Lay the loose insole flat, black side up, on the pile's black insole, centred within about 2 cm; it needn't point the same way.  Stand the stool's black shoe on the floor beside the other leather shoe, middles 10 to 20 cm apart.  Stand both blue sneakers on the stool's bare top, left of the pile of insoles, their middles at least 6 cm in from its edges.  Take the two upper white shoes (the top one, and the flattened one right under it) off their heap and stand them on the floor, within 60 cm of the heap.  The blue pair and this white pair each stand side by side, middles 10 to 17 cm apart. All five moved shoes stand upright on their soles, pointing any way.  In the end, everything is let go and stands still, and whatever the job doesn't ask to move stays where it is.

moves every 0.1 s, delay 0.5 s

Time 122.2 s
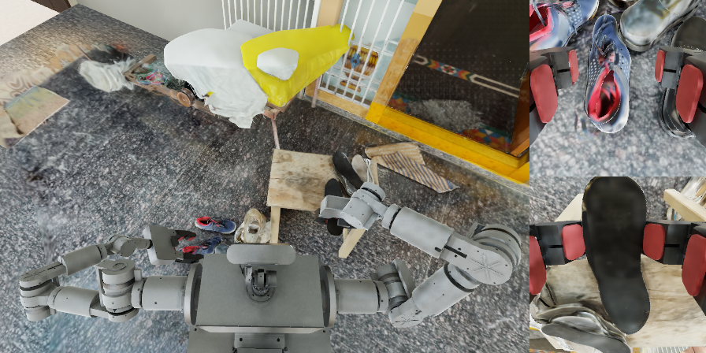C558 R578768363502597523402498519043e618640289 L418864369553582521537500407106e327733300

hold
R501482507
R502464513
R505457521
R507455525
R509461525
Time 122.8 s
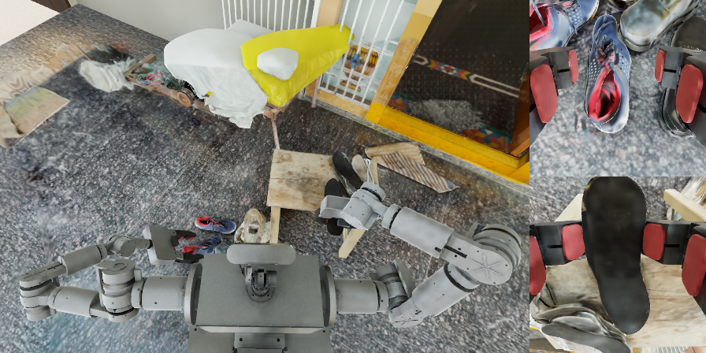C558 R578768363502597523402498519043e618641289 L418864369553582521537500407106e327733300

R512471521500500500495
R506485512500500500495
R501496503500500500495
R500500500500500500509
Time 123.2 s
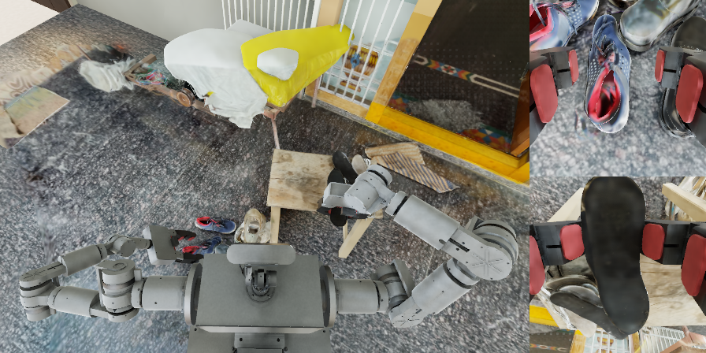C558 R580753370502597522402498520042e618641291 L418864369553582521537500407106e327733300

hold
hold
hold
hold
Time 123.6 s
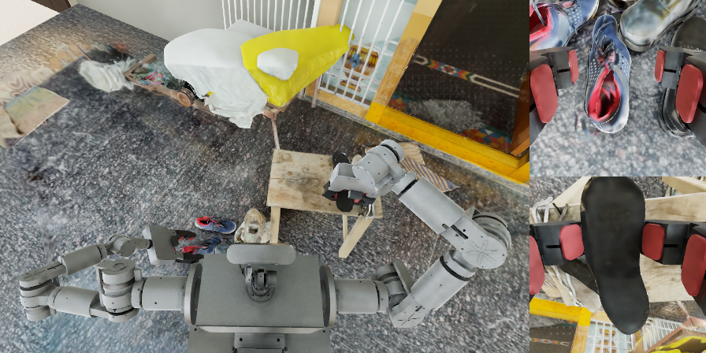C558 R583743377502597523402497520042e619641296 L418864369553582521537500407106e327733300

hold
hold
hold
hold
hold
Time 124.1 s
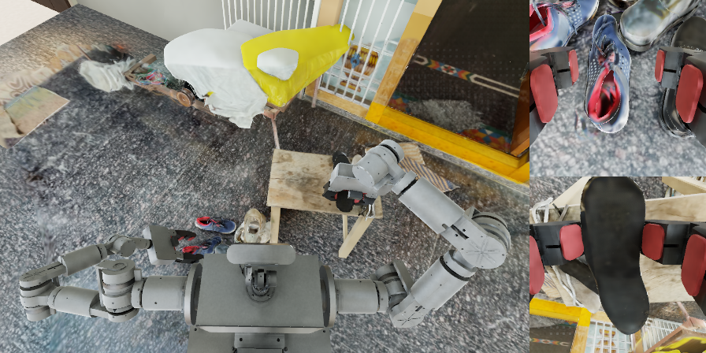C558 R583743377502597523402497520042e619641296 L418864369553582521537500407106e327733300

hold
hold
hold
hold
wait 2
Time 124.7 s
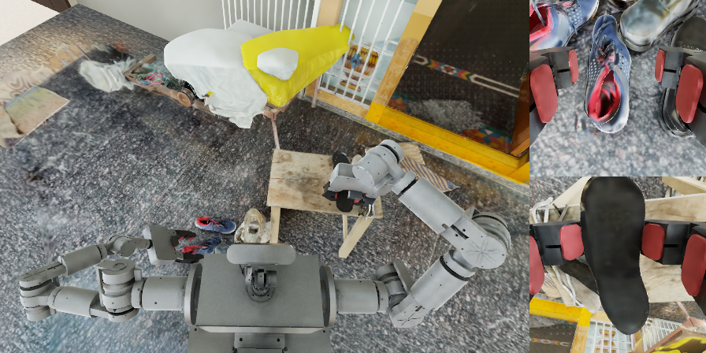C558 R583743377502597523402497520042e619641296 L418864369553582521537500407106e327733300

hold
hold
hold
hold
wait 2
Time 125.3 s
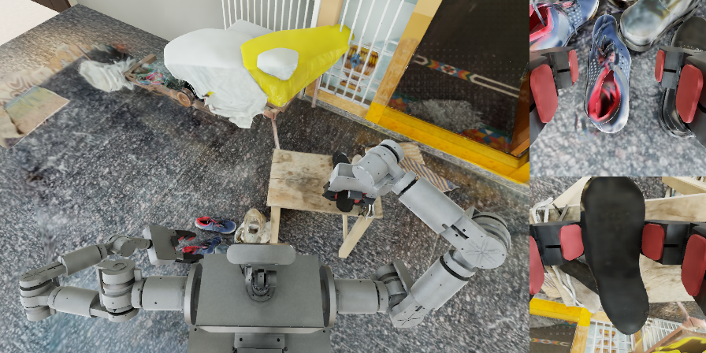C558 R583743377502597523402497520042e619641296 L418864369553582521537500407106e327733300

hold
hold
hold
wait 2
R499500500500500500495
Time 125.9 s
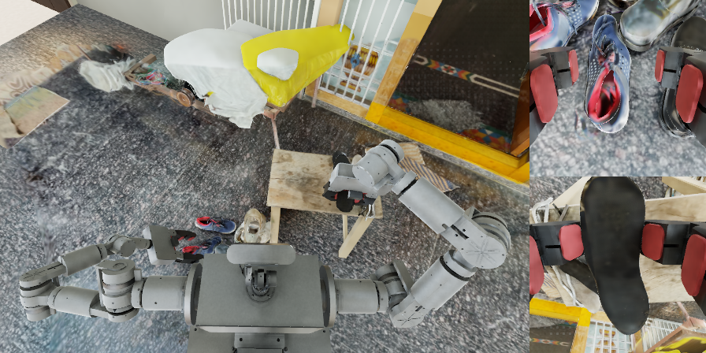C558 R583743377502597523402497520042e619641296 L418864369553582521537500407106e327733300

R500500500500500500495
R500500500500500500495
R500500500500500500509
hold
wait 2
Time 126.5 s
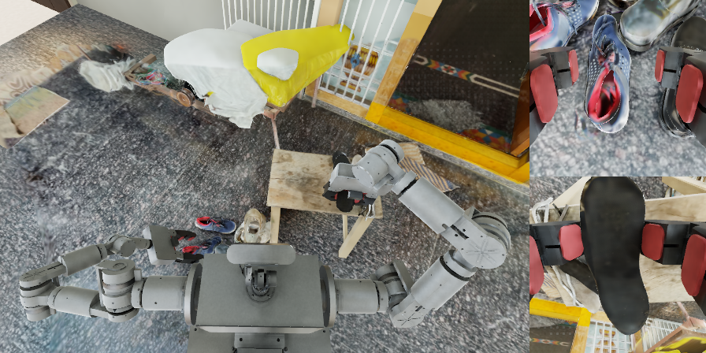C558 R583743377502597523402497520042e618641296 L418864369553582521537500407106e327733300

hold
hold
hold
hold
hold
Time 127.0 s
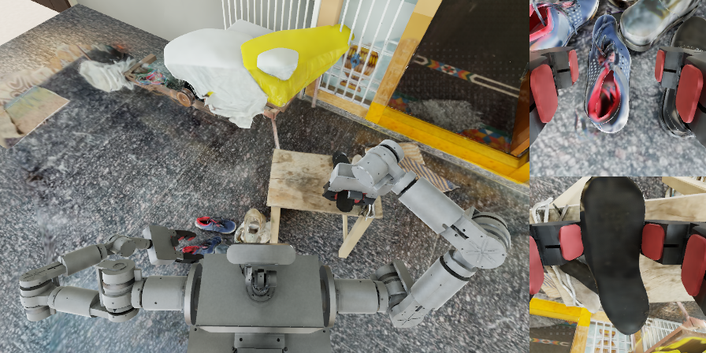C558 R583743377502597523402497520041e618641296 L418864369553582521537500407106e327733300

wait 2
R501499504500498500500e501501503
R504498513499494500500e502503513
R509498523498490499500e504506524
R514498532498486499500e505509533
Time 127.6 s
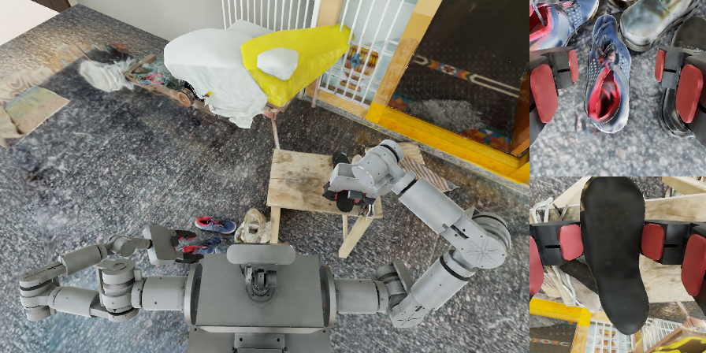C558 R583743377502597523402497520041e618641296 L418864369553582521537500407106e327733300

R520503536497485499500e505513539
R526508536496485498500e505516541
R530512531495486498500e504518539
R530515524495488498500e505517533
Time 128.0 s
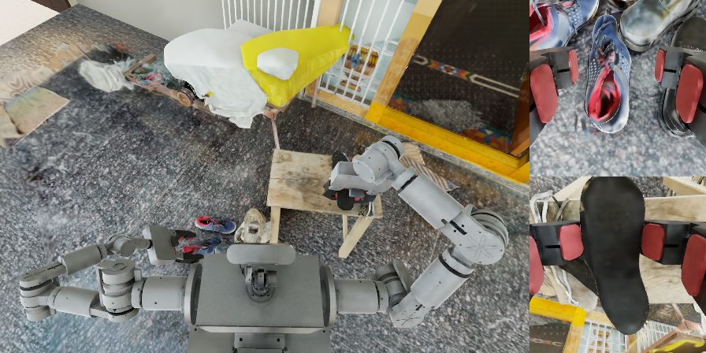C558 R585743380501598521401498513041e619642301 L418864369553582521537500407106e327733300

R525515517496492499500e504515526
R516511510497495500500e503509515
R506505503e501504506
hold
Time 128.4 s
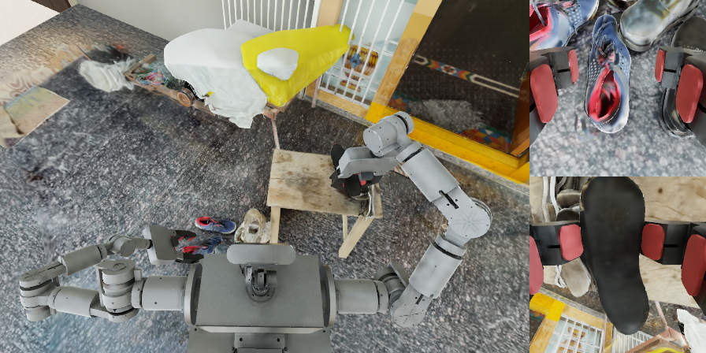C558 R594744395499599517400500491041e622648315 L418864369553582521537500407106e327733300

hold
hold
hold
hold
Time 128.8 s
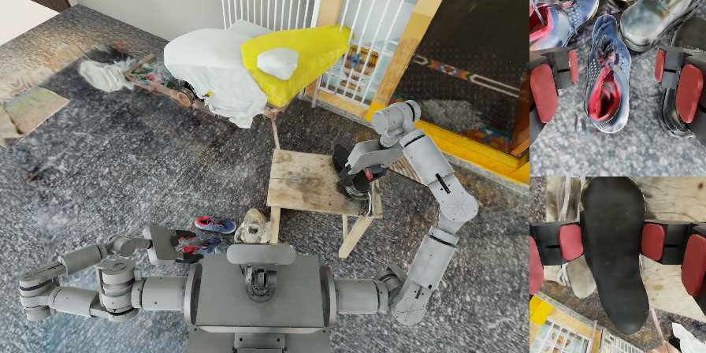C558 R603749401498599511402500480041e623653325 L418864369553582521537500407106e327733300

R500507500e503500498
R500522500e509501497
R499525500e510502498
R500512500e506501498
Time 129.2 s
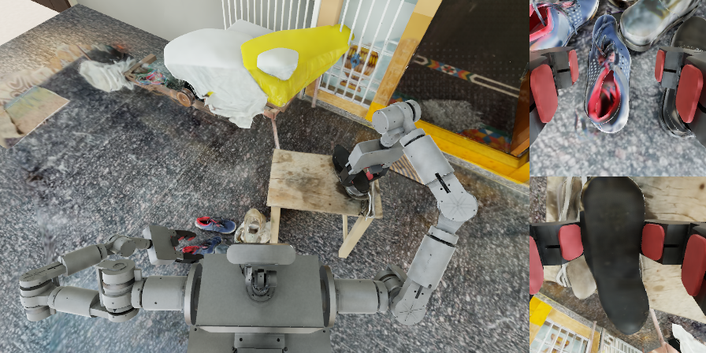C558 R603749401498599510402500480041e623653326 L418864369553582521537500407106e327733300

R500502500
hold
hold
hold
hold
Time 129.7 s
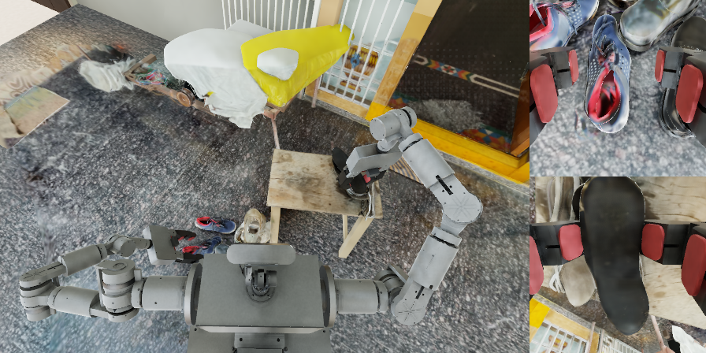C558 R602756401498599511402500479041e626654325 L418864369553582521537500407106e327733300

hold
R500500500501500500540
R500500500500500500540
R500500500500500500540
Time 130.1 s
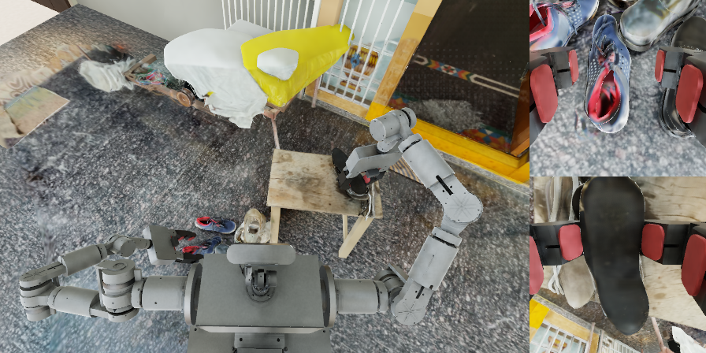C558 R602756401497599511402500479041e626654325 L418864369553582521537500407106e327733300

R501500500500500500530
R500500501500500500513
hold
hold
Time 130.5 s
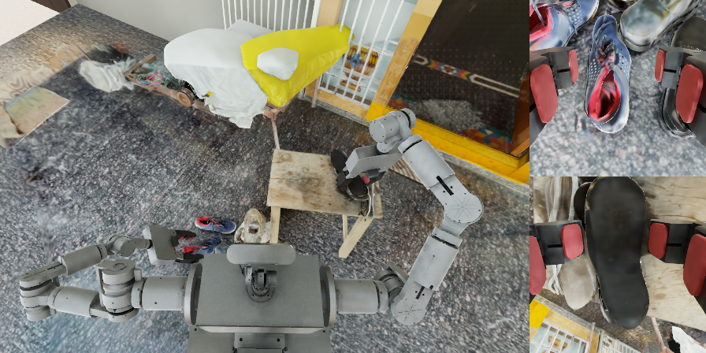C558 R602756401497599511402500479069e626654325 L418864369553582521537500407106e327733300

hold
R501482500
R502464499
R509457492
